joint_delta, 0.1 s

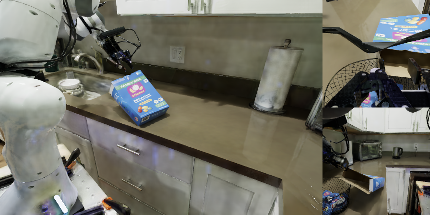R joints 22 30 32 -87 -50 75 -26, 504 283 195, 14 -76 -63, -98 -3 -19, 41. Camera -25 -490 427, 63 63 -45, 71 -70 1

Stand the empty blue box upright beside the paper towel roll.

R529567488592462449406501
